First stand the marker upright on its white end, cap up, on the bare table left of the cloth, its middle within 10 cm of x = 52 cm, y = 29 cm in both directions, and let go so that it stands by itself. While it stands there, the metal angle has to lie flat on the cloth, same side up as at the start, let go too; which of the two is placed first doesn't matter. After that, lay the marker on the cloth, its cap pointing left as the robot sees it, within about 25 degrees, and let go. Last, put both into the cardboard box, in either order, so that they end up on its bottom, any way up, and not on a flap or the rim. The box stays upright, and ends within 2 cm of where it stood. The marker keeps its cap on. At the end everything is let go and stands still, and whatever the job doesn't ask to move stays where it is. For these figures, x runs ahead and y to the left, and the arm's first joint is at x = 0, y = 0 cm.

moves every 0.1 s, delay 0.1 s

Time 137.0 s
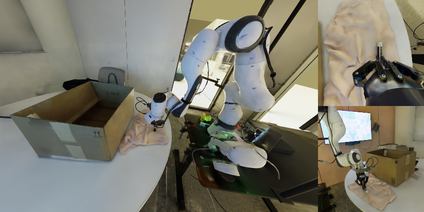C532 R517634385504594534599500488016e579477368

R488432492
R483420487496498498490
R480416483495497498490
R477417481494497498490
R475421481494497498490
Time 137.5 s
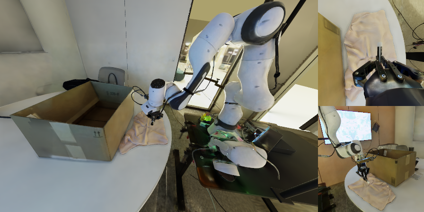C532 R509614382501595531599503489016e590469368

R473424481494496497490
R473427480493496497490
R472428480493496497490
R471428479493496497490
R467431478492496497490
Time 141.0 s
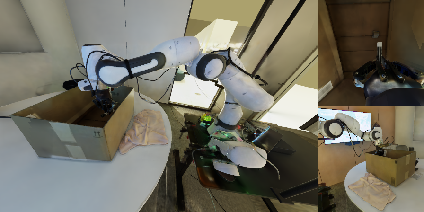C532 R438594360499600504600502494016e558510366

R499537492495498499490
R498541492495498499490
R499532493495498499490
R498535493495498499490
R496534494496498500490
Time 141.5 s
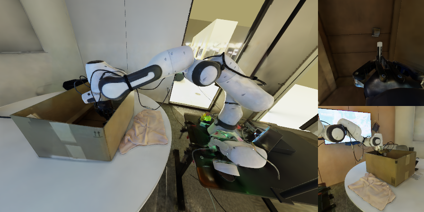C532 R439609359500600504600500494016e556517366

R495534494496498500490
R494532495496498500490
R494528495496498500490
R494522495496498500490
R494517495496498501490
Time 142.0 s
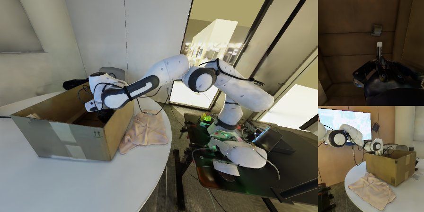C532 R439621359501600503600500494016e554523366

R494512494496498501490
R495510494496497500490
R496508495497497500490
R496508494497497500490
R497509494497498500490
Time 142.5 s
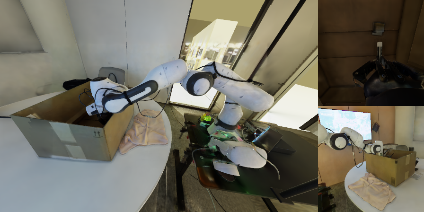C532 R438626359500600503600500494016e554528366

R497508495497498500490
R497505496497498500490
R497502496497498500490
R496500496497498500490
R497499496497498500490
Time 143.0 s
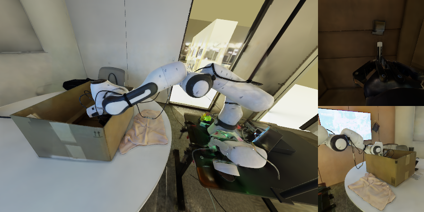C532 R438629358500600503600500494016e553530366

R497499496497498500526
R499500496497498500526
R500500496497499499525
R501501496498499499517
R502500498498500499508
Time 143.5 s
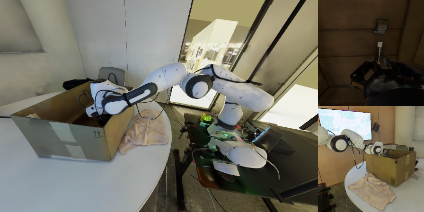C532 R437629358499600501600501496034e553531366

R502500499
R503500500
R502499500
hold
hold
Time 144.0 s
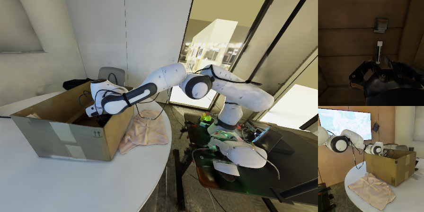C532 R437629357500600500600500496042e553532366

hold
hold
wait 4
R501486500
R502472500
R503449501
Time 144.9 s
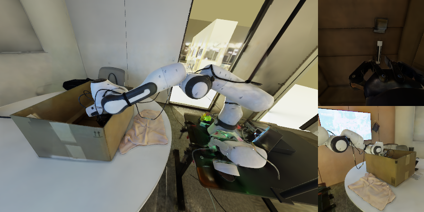C532 R437628357500600499600500496042e553531366

R505431501
R508420501
R512417501
R514419501
R515422501
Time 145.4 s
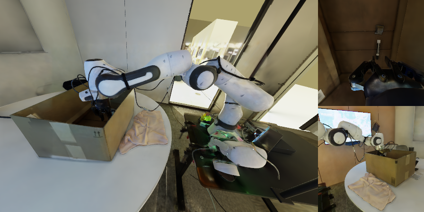C532 R435606357498600499600502496042e555521366

R514425501
R513426501
R510426501
R507425501
R503448501e502495497
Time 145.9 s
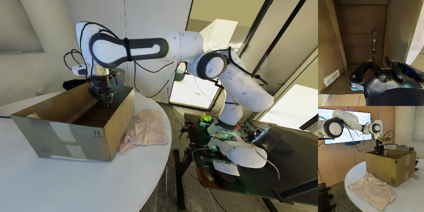C532 R439574357500600499600500496042e558508366

R500472500e501498498
R497493500e501498498
R497504501e501498498
R496506501e501498498
R496505501502500502500e501497499
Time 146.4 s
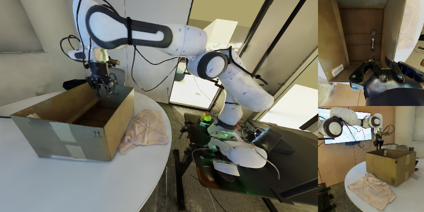C532 R440563357501600498600499496042e558508366

R496502501e502496499
R496500501
R498500502
R499500502
R501500502
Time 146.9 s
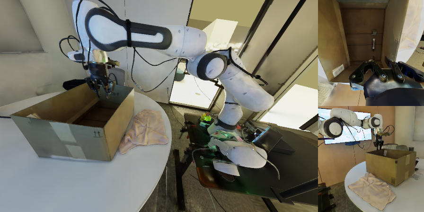C532 R439564357499600498600501496042e558509366

R503499502
R504498502
R504497502
R503498501
R502499501
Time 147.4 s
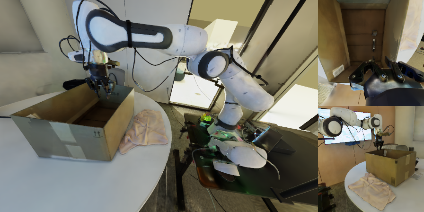C532 R439564357499600499600501497042e559507366

hold
Re498505500
Re497506500
Re497507500
Re497507500
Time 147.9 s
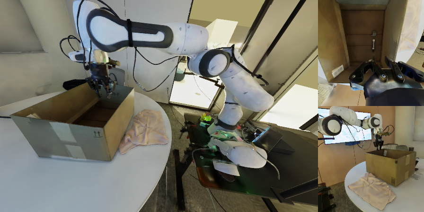C532 R440564358499600500600501496042e559506366

R498500498e497507499
R498500497e497507499
R498500497
R498500497
R498500498
R498500498
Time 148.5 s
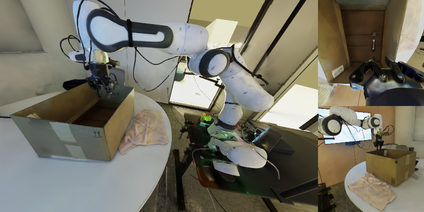C532 R440564358499600500600501496042e559506366

hold
hold
hold
hold
hold
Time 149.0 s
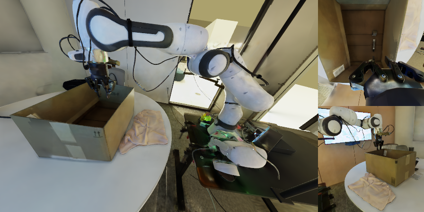C532 R439563357498600500600501496042e559506366

hold
R502500500
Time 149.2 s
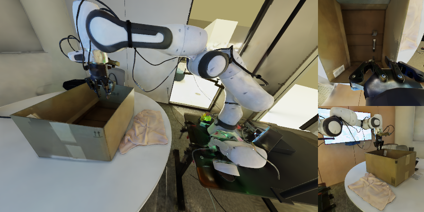C532 R439564357498600499600502496042e559507366

done
